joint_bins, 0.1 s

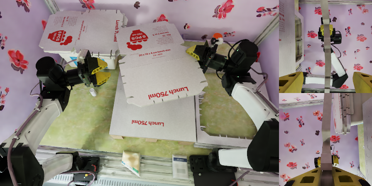R joints -4 86 55 27 -69 91, 393 -176 299, 43 90 -3, -7 1 -100, 8. L joints -1 77 47 30 75 -90, 319 135 302, 25 -97 0, 2 0 100, 58. Camera -6 10 803, 41 1 -91, -1 -100 -2

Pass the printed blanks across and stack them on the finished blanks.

128 128 127 130 128 129 0 128 128 128 128 128 128 159
